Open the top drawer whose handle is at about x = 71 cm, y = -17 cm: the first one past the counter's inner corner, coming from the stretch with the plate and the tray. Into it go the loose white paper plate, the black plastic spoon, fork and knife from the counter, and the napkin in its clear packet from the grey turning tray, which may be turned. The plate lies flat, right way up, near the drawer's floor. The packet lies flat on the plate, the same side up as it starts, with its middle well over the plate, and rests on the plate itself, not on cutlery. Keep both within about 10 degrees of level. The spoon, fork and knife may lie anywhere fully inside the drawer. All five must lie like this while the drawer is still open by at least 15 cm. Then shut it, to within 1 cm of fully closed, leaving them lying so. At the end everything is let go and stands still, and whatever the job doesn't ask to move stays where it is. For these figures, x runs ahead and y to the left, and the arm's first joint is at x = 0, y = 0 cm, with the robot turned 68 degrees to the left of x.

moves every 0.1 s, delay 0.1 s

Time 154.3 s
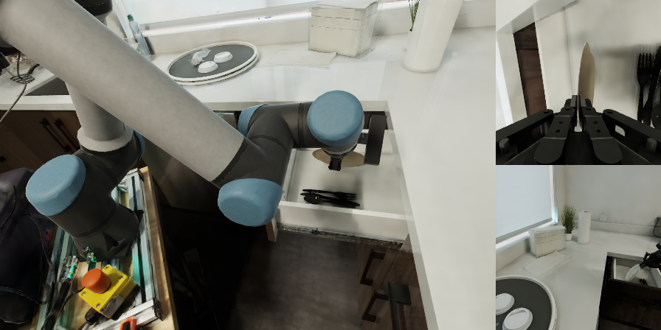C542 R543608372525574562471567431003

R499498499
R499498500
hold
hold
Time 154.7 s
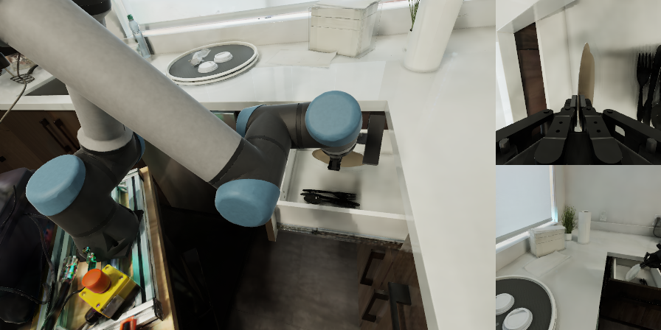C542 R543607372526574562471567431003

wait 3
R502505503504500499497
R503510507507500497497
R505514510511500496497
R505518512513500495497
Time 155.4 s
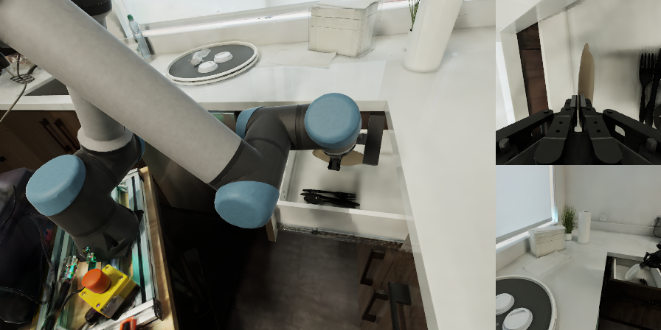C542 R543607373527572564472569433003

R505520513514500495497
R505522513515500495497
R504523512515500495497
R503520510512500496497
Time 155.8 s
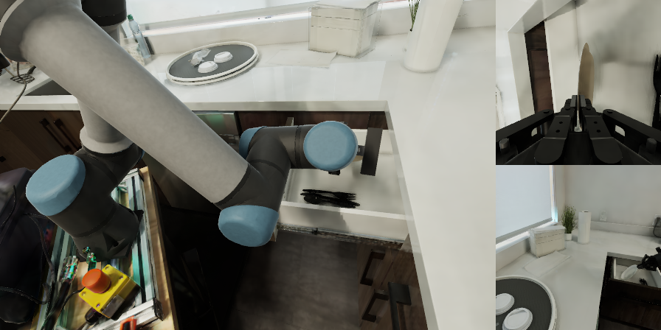C542 R545611376530563571476577441003

R501520504508500497497
R498521498505500498497
R497522494
R495524491
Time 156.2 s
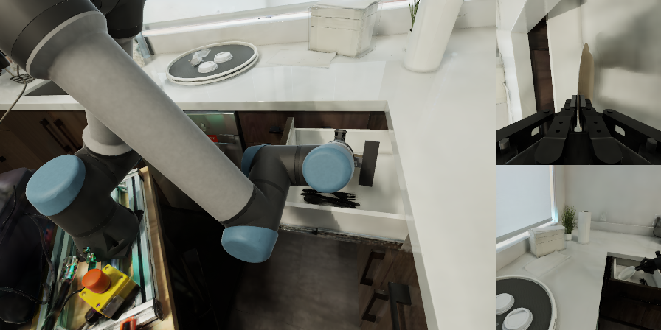C542 R545615377532557576479582448003

R495523490
R495524489499500501497
R495525489
R495526489497500502497
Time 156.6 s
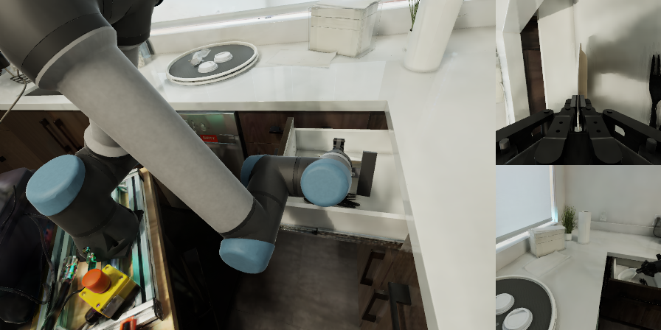C542 R544620375532556576479583448003

R495524490497500502497
R495525492494500504497
R496526494492500504497
R496528495490500505497
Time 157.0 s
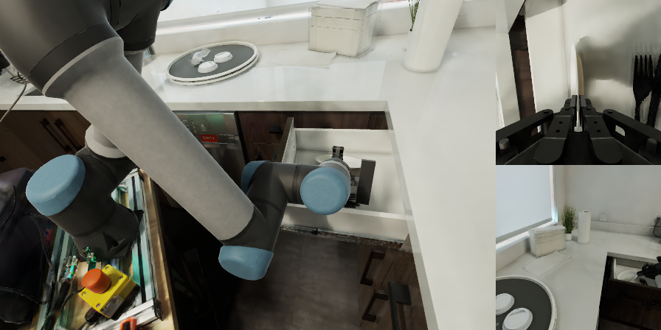C542 R544625373531558575478581446003

R497523497492500504497
R498524498491500505496
R499524500491500505496
R499524501491500505496
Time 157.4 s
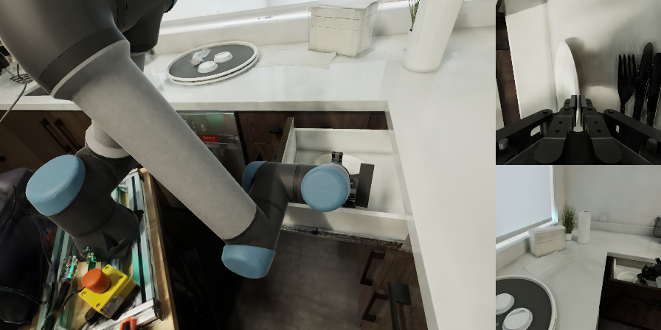C542 R543630372530565570475576440005

R500525502490500505496
R500524503490500505496
R500520503491500504495
R500518502494500503495
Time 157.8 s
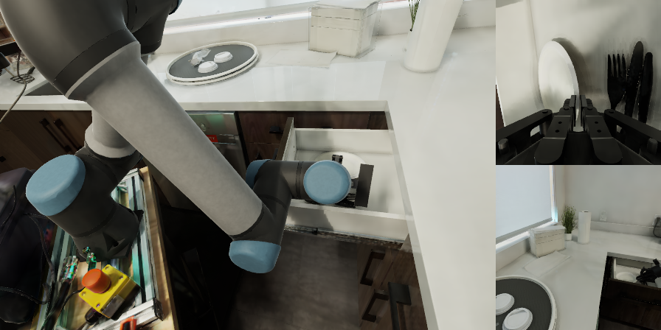C542 R543635372527571565473570435005

R500515502496500502495
R500512501
R499509501
R499506501500500501514
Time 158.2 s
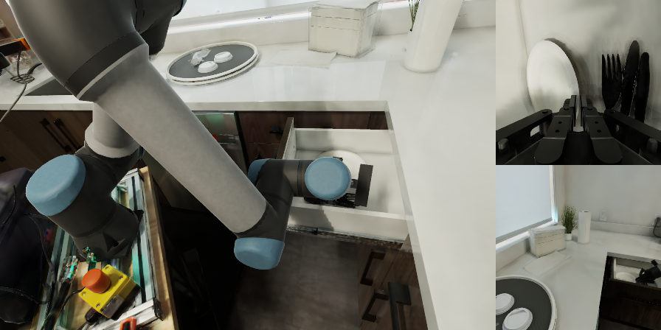C542 R543638372526574562471567432005

R499503501500500501512
R498498498500500500512
R496494494500500500512
R495489491500500500514
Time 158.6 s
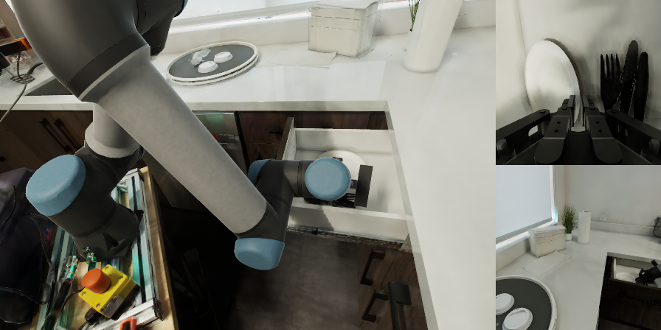C542 R543638372526574562471567432013

R495485489500500500505
R494483488500500501506
R495483488500500501506
R496487491
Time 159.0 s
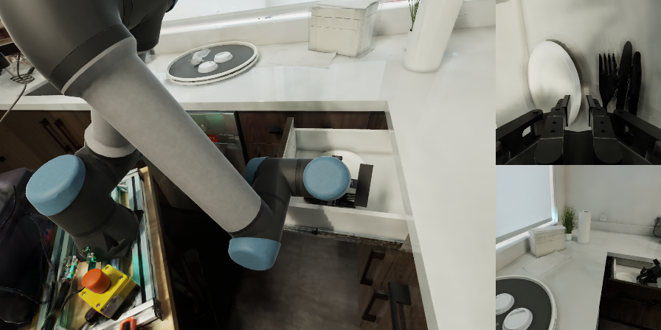C542 R542635369526574562471567432021

R497492494
R498496497
R499498498
hold
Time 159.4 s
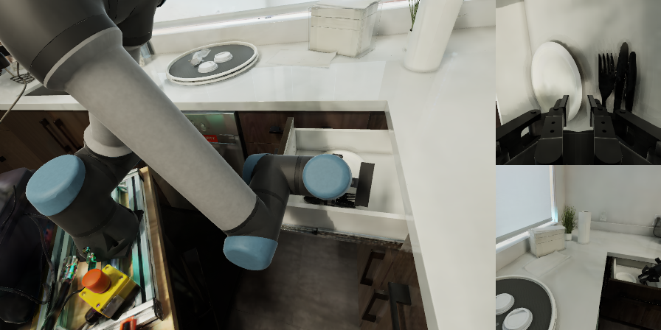C542 R541632368526574562471567432023

hold
hold
hold
hold
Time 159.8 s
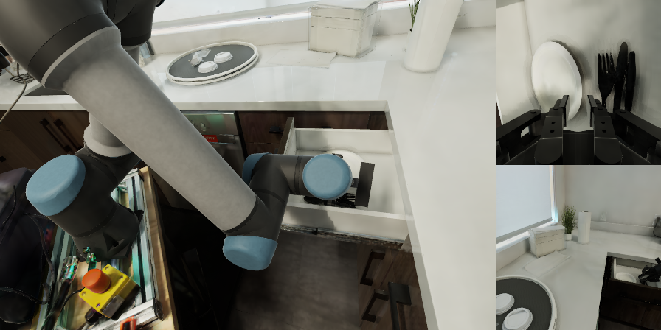C542 R541632368526574562471567432023

R503497509498497499500
R510486532495488497500
R517467568490476494500
R519444610485463491500
R515449599487467492500
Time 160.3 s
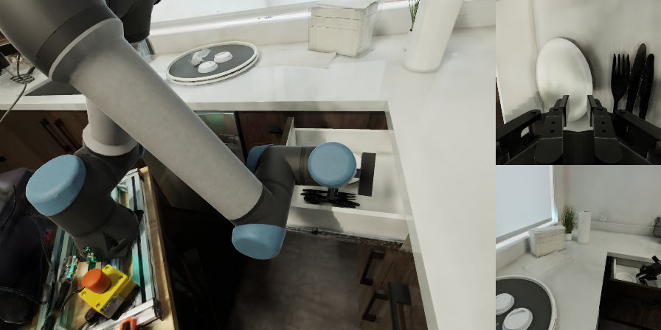C542 R543629374522576561478565427023

R507431627484460489500
R502446598488469491500
R490429621487463489500
R489444593490472491500
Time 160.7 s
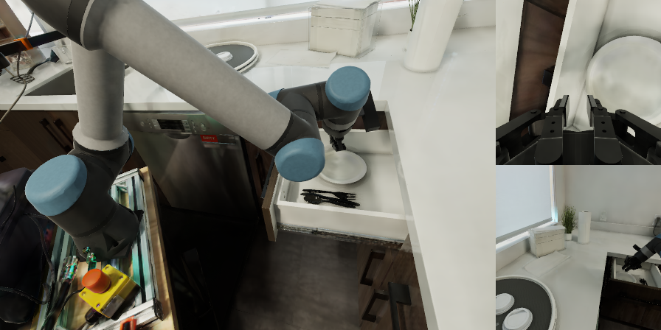C542 R546616400510582556506556417023

R476430611489467490500
R479445584492475492500
R471439589492473491500
R471447576493477492500
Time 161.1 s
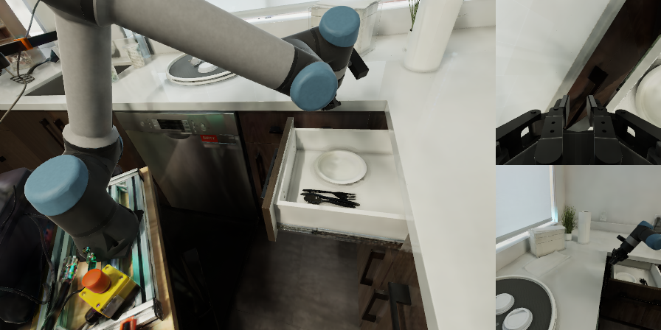C542 R543601424503587550531547417023

R477460557495483494500
R484473538497489496500
R491485522498494498500
R496492512499497499500
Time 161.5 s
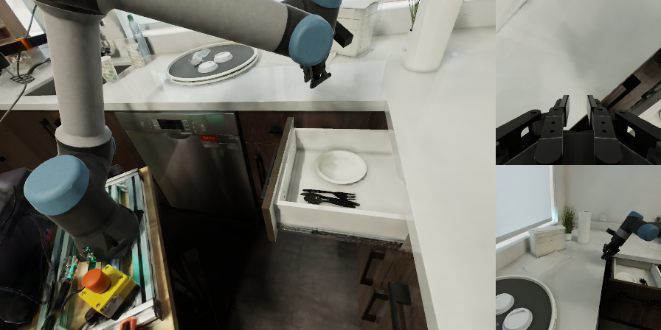C542 R537591438500589546546541421023

R498496506
R499497504
R499498503
R500499502
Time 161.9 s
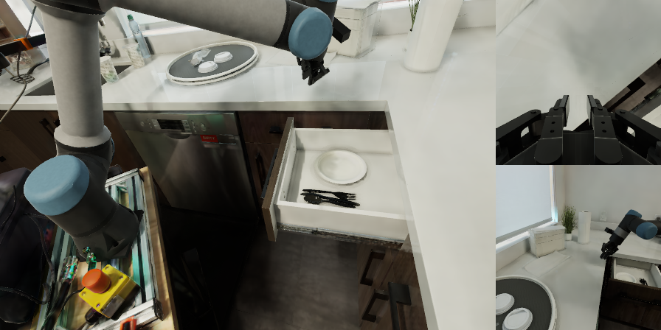C542 R536590440499589545547540422023

hold
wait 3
R499500506500498500500
R494499526498494499500
R484497557496486497500
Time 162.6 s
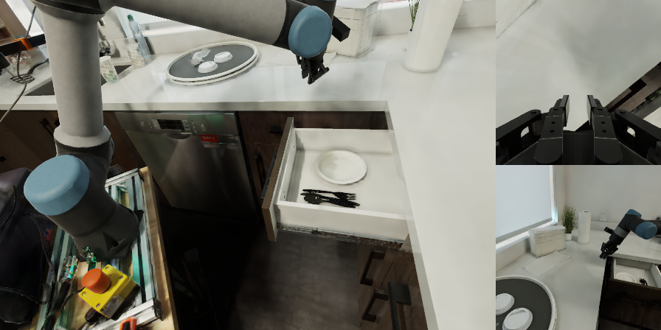C542 R536589441499589545548540422023

R469496595493478496500
R449495631491469494500
R454497612492474495500
R433497634490469493500
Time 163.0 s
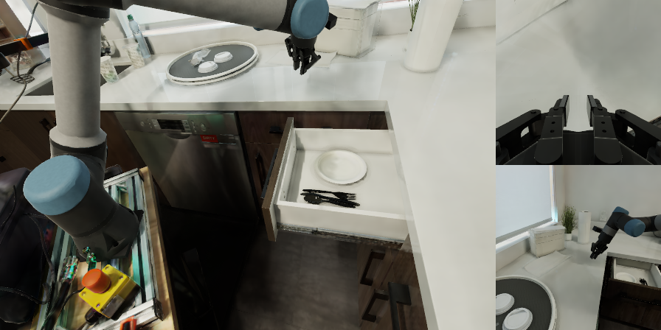C542 R531587460496591541561535429023

R446499600493477495500
R420498624491470493500
R435499594493477494500
R403498619492470492500
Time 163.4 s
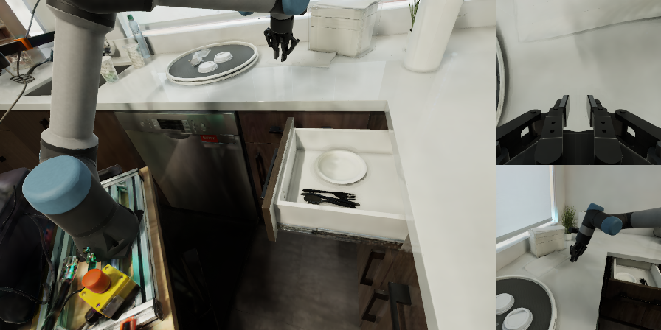C542 R517586489492594533578527443023

R421500591494476494500
R388499611493469491500
R410500584494476493500
R377500599493470491500
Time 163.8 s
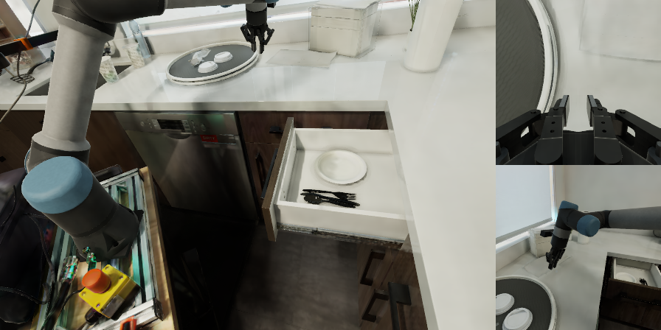C542 R496584514492596526590518461023

R403501574495477493500
R374500583494472492500
R402502561496479494500
R379501565495476492500
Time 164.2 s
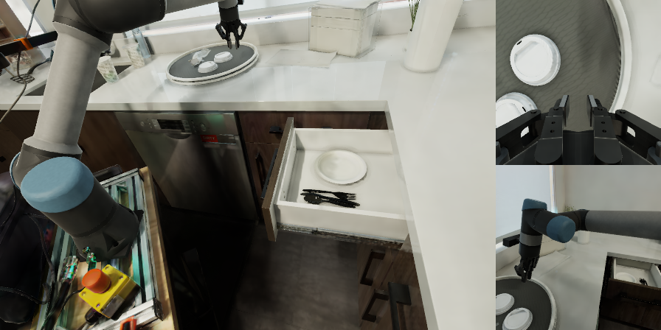C542 R470583536493598520598511481023

R407503546496482494500
R393502546496479493500
R395503541497480493500
R408503533497483494500
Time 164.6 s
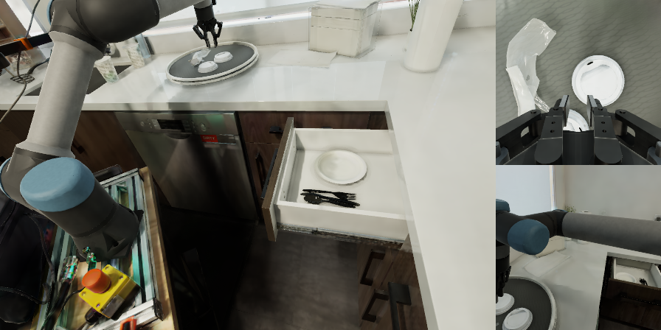C542 R445582549496599516600504498023

R433504523498487496500
R458505513498492498500
R478505507499496499500
R489506503
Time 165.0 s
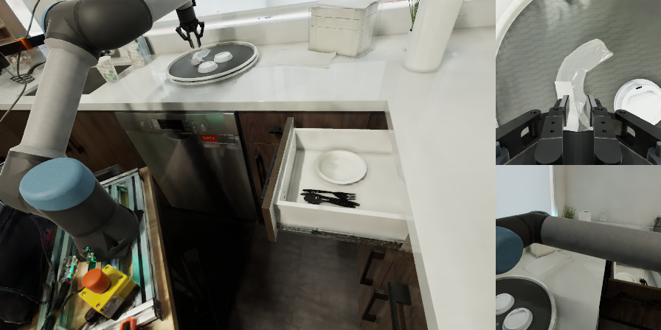C542 R428581556498599514600500509023

R495506501
R498506500
R499505500
R500505500
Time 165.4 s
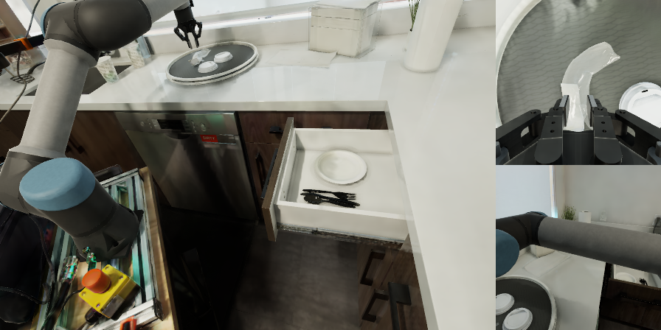C542 R426582556498599514599500510023

R500504500
R501502500
hold
hold
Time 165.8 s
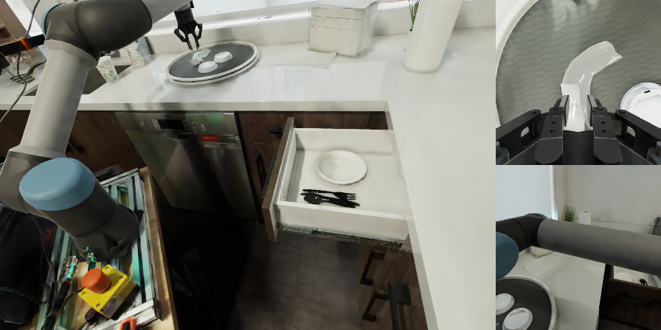C542 R426583556498599514599500510023

hold
hold
R500501499500500500540
R500503499500500500540
R499506499500501500540
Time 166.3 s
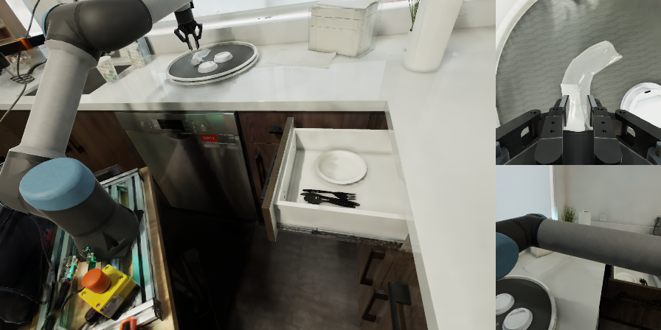C542 R426583556498599514599500510023

R499507499500502500540
R498507499500502500540
R498507499500501500530
R498508499500501500516
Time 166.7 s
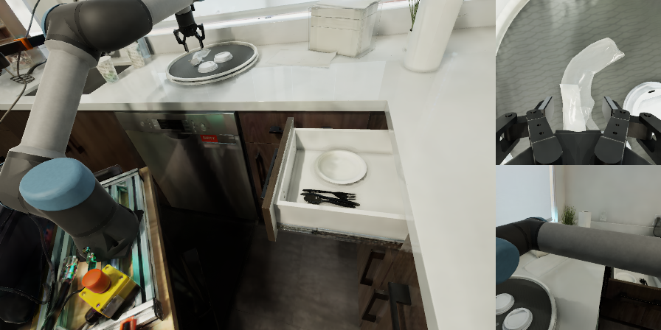C542 R425586556498599513600501509061

R498508500501500500512
R498509500501500500508
R499508500
R499507500
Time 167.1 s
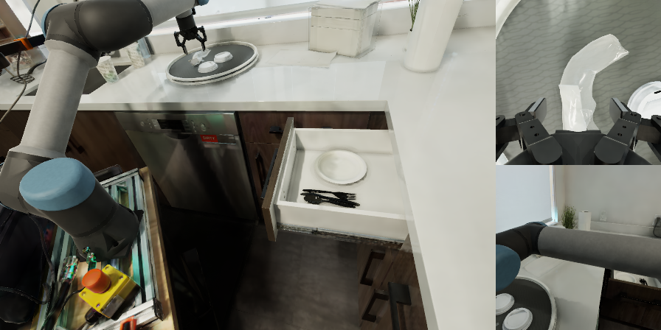C542 R425589556498599513600501509075

R499505500
R499504500
R499503500
R499502500
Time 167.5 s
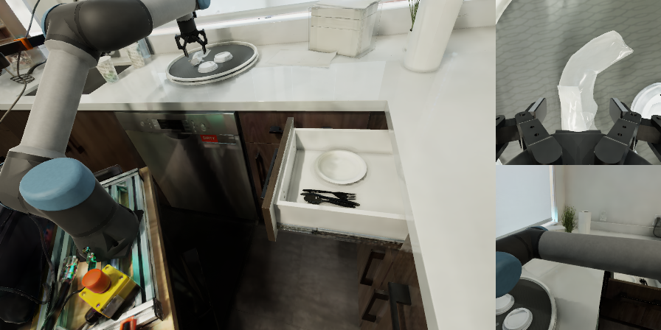C542 R425592556498599513600501509075

R499502501
R499501501
R499500501
R499500500
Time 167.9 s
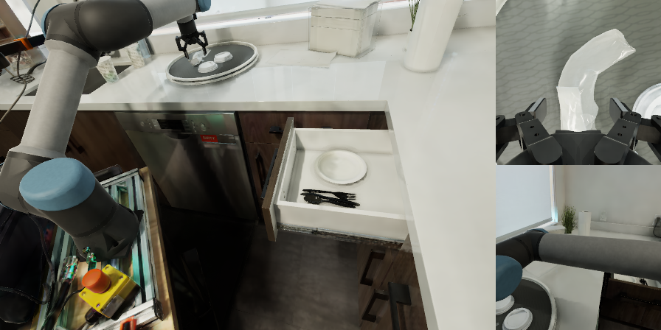C542 R425594556498599513600501509075

R499501500
R499501500
R499501500
R499500500
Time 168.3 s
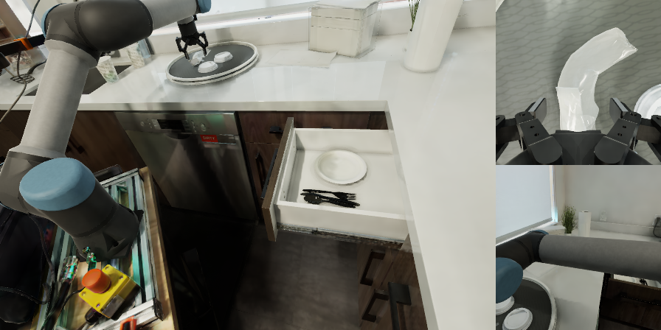C542 R425595556498599513600501509075

R499501500
R499501500
R499501500
R499501501
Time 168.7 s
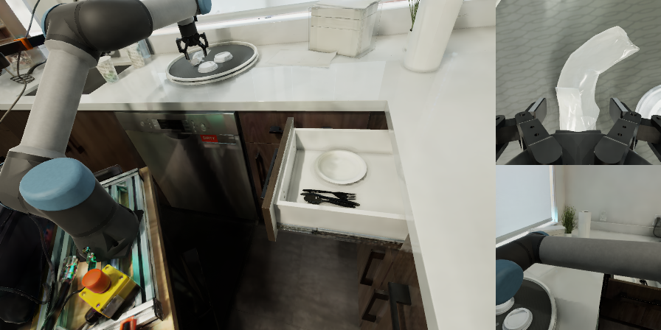C542 R425596556498599513600501509075

R499501501
R499501501
hold
hold
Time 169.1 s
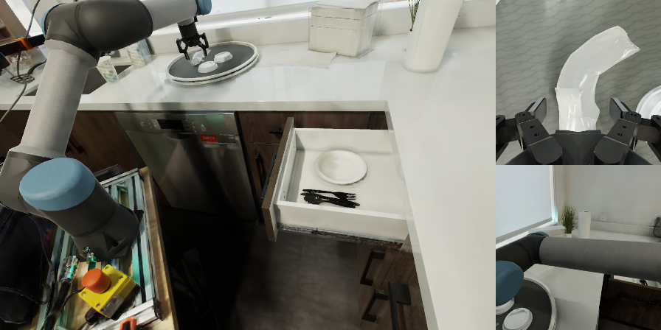C542 R425596556498599514600500509075

hold
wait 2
R499501500500500500460
R499500500500500500460
R499500500500500500460
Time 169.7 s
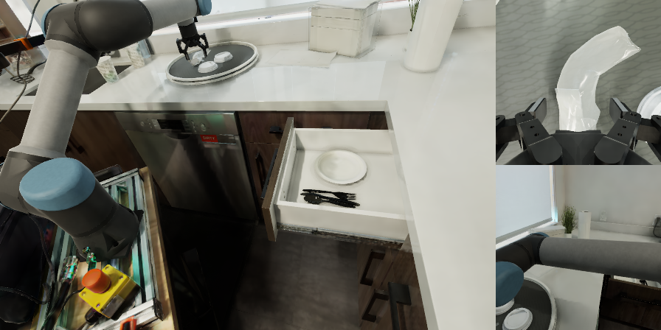C542 R425597556498599514600501509075

hold
R500500500500500500460
R500500500500500500460
R500499500500500500461
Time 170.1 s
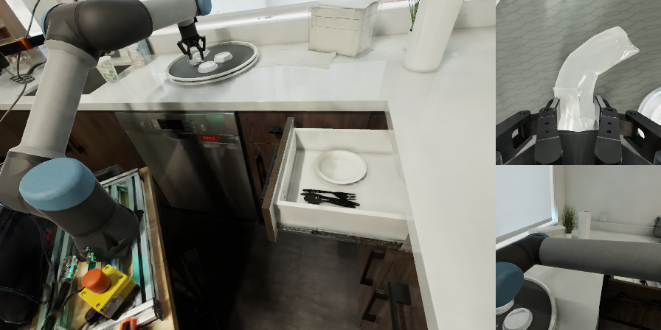C542 R425597556498599514600501509038

R500500500500500500464
R500500500500500500464
R500500500500500500464
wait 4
R500495500
R500490500
R500484500
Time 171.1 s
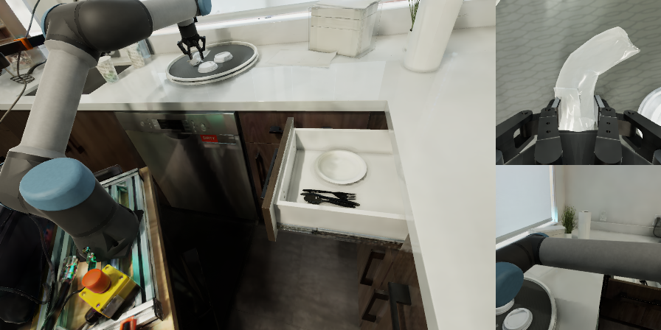C542 R425597556498599514600501509036

R500479500
R500475500
R500472500
R500470500
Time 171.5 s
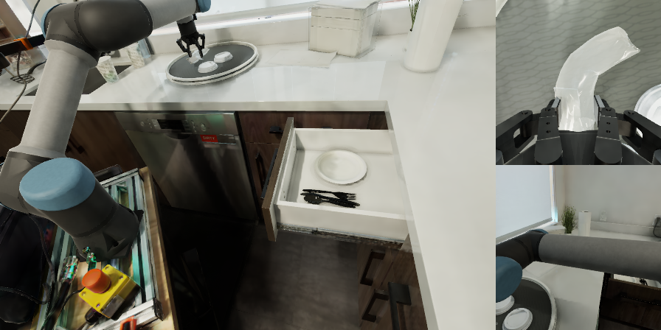C542 R425594556498599513600501509036

R501469500
R501475500
R501480501
R501486501
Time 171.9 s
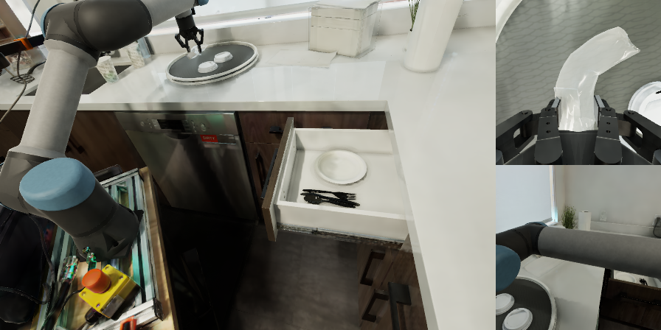C542 R425589556498599513600501509036

R501489501
R500492500
R500493500
R500494500
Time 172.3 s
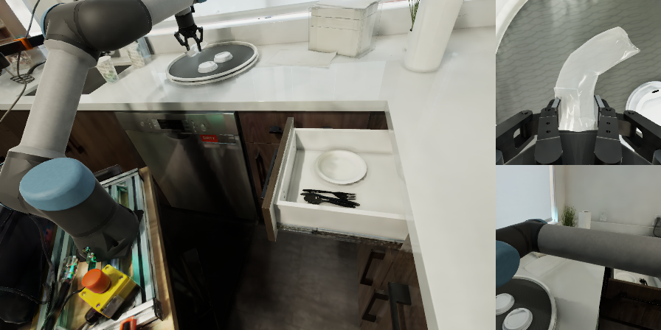C542 R425587556498599513600501509036

R500495500
R500497500
hold
hold
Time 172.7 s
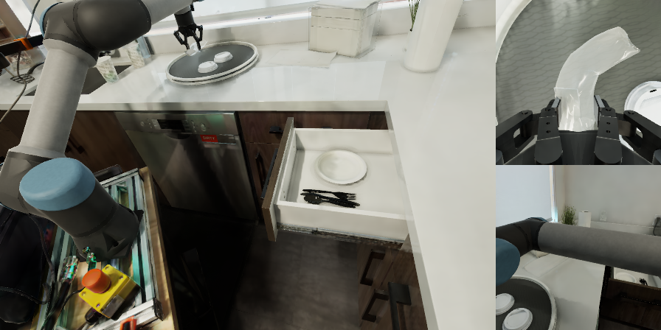C542 R425585556498599514600501509036

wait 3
R508501497500502500490
R530500489500507500490
R563498475499514500490
R602497456499523500490
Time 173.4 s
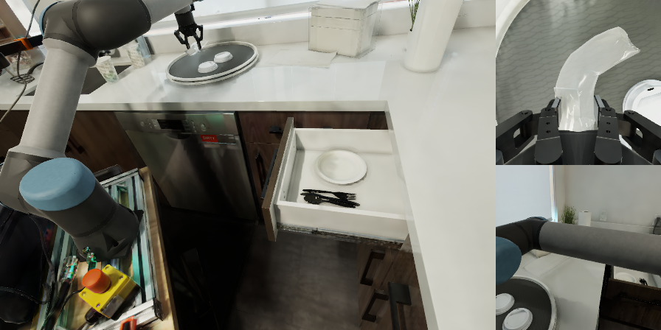C542 R427585555498599514600501507036

R639496431499533500490
R618497439499528500490
R638497416499535500490
R602498434499526500490
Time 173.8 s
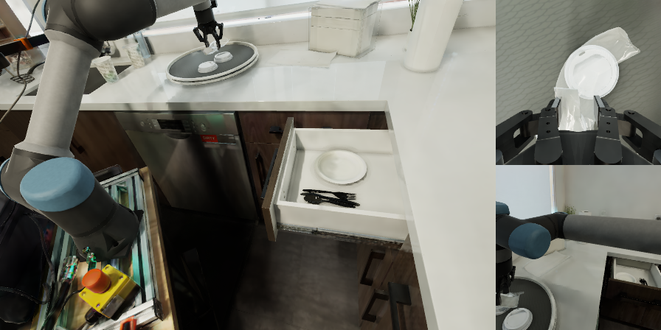C542 R453584543501599513599501485036

R624498406499534500490
R594499425499526500490
R616500392499535500490
R588500413500528500490
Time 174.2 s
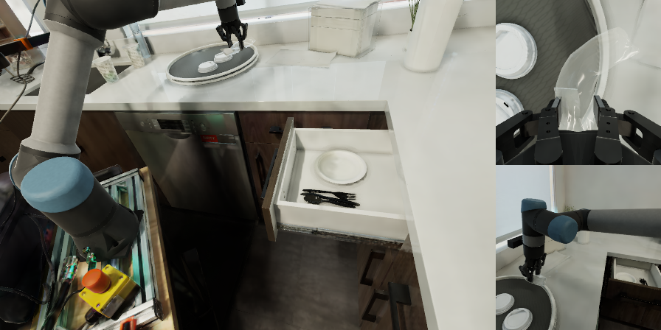C542 R480583524504599512592501461036

R606502378500537500490
R580502403500529500490
R592504368499538500490
R568504396499529500490
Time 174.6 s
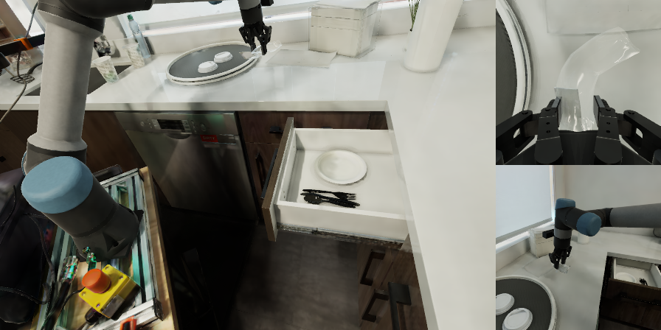C542 R503583499507599510579501438036

R575506363499537500490
R554505393499529500490
R556508363500536500490
R540507394500528500490
